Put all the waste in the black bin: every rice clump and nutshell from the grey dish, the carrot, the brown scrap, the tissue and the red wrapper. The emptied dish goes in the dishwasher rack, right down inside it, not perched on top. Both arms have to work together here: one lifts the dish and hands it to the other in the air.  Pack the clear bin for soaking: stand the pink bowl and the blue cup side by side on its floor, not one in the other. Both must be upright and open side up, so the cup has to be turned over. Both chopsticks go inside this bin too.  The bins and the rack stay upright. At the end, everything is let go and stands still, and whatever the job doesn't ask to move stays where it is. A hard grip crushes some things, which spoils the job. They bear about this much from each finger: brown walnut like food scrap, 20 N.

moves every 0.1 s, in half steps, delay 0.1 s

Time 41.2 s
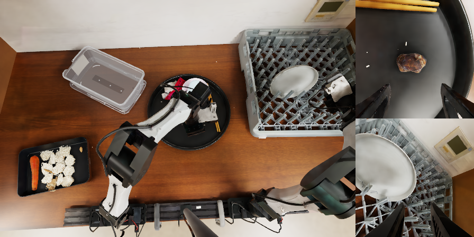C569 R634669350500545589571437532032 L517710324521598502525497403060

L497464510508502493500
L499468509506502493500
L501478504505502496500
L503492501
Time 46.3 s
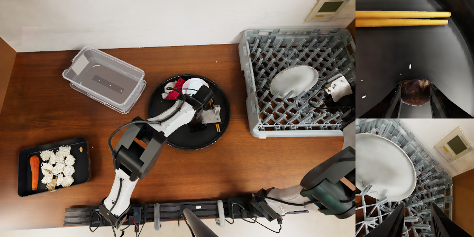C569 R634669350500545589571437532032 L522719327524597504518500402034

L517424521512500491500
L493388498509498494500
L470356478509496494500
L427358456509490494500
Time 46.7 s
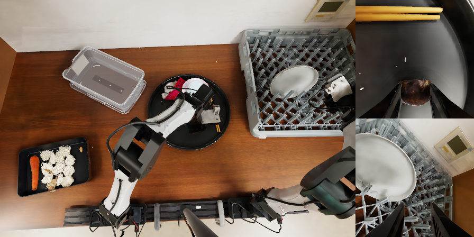C569 R634669350500545589571437532032 L519712323521598500518496402034

L390388440507484495500
L357442432500476500500
L348474438500472500500
L352484442504468499500
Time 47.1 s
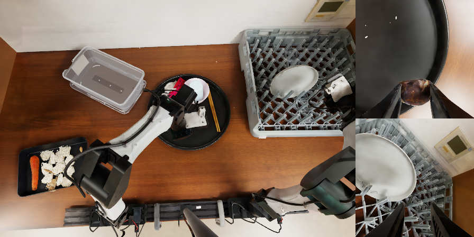C569 R634669350500545589571437532032 L499700312522598503528497404034

L357480449509466496500
R481496495499504503500 L360478457513460495500
R463490487496506506500 L359482459513454495500
R424490483490512517500 L359488459510446498500
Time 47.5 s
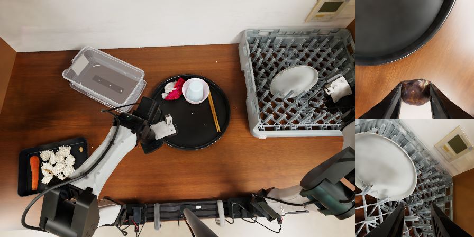C569 R633669349501546589572438531032 L473698303521597511550499413034

R392488487483516528500 L358492457508442499500
R361502493474520536500 L357494454504434500500
R351518494467528541500 L354496453502428499500
R348530496462532539500 L360498452502424499500
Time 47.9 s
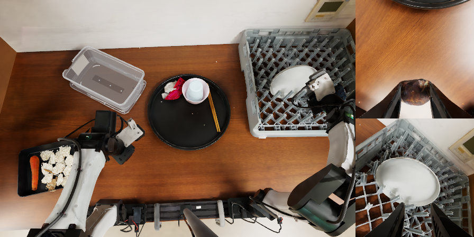C569 R609668347496557582581454536032 L448697295515597519580500440034

R349536493458534536500 L365500453500424500500
R350544491457536528500 L370504448497426499500
R352546490460536518500 L373510445497426497500
R355558487461536511500 L381528440493430494500
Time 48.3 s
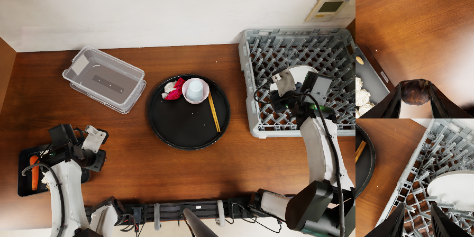C569 R579677345491576565589477539032 L423697288505597524599499483034

R361572486462536507500 L390544434493434492500
R376602485460538507500 L418566440495448493500
R386618485462540508500 L448582445495458493500
R406602490473540513508 L476586467496478495500
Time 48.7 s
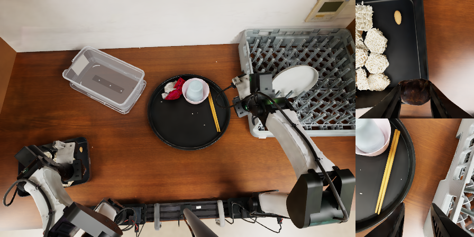C569 R553693341494589545593489534032 L407707278501598521598496518034

R419584496481538516508 L487584484500488500500
R444550501488532513500 L483554500505496507500
R461532498492524512500 L479526506506496510500
R478514504498516507500 L481506506506498509500
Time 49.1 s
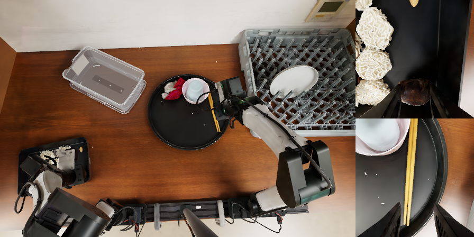C569 R543703339493592538598498522039 L404718278497597523598498522034

R487506505501510502500 L491504499
R492508501498506501500 L498504494
R494508502 L499504496
R494508502 L499502496
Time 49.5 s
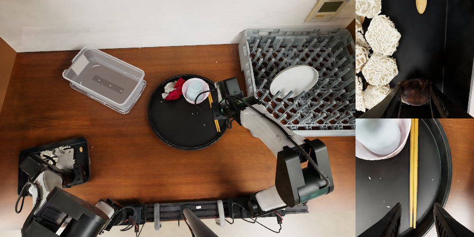C569 R542703340492592539598500518039 L403718278496597524598499522034

R494508502 L499502496
R494506502
R497502503
R498498505
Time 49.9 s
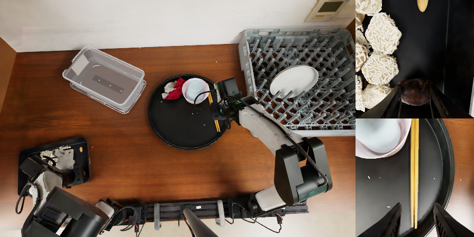C569 R541704339493592538598500518039 L403718278496597524597499522034

R498496505
R498496505
R498494505
R498494505
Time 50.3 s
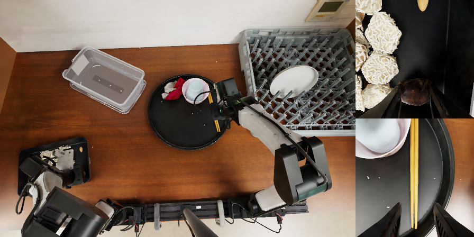C569 R541704340493592538598500517039 L403718278496597524597499522033

R499496503
hold
hold
hold
R493520520497500499500 L500500500501500502514
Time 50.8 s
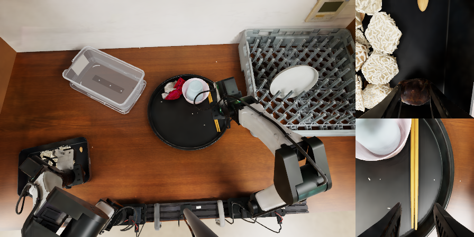C569 R541704340493592538598500517039 L403718278496597524597499522033

R488542541495500498500 L500500500501500502514
R488566541492500497500 L500498500500500500507
R495576530492500497500
R500568517
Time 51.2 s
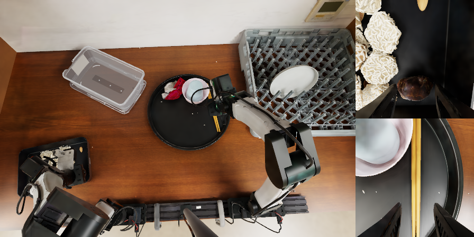C569 R539713346494593535599499517039 L403718278495597524597499522046

R501558513500500500500
R502540510504500500500
R504534500
R509532490497500499500
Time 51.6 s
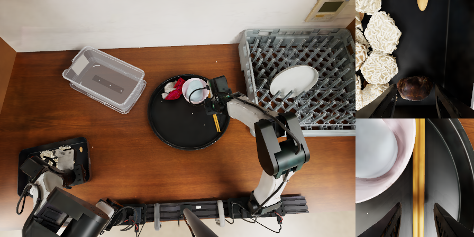C569 R537718351493591540599500517039 L403718278495597524597499522046

R511530485
R512526480
R513526478495500498500 L496498501
R513524478495500498500 L496498501
